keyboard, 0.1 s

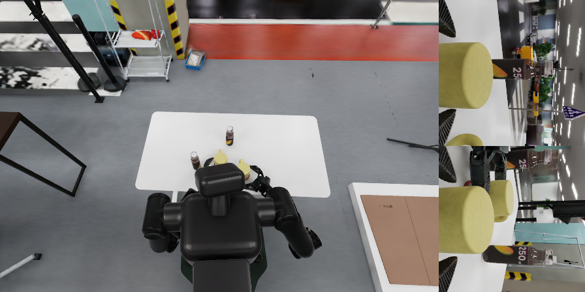R 102 1291 551, -68 13 72, 73 0 69, 94. L -15 1292 626, 42 12 90, 91 -1 -42, 94. Camera 1342, -2 87 49, 100 2 0

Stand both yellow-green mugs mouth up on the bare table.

R> a1 w1 x40 L> d2 w1 x39
